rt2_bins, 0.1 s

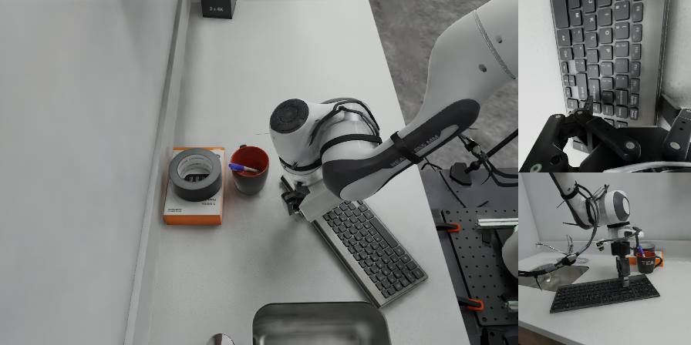R 503 -122 14, -26 -9 -96, 86 42 -28, 83. Camera 665 405 865, -3 -59 -81, -100 5 0

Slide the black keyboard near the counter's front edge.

0 120 124 128 128 128 120 0
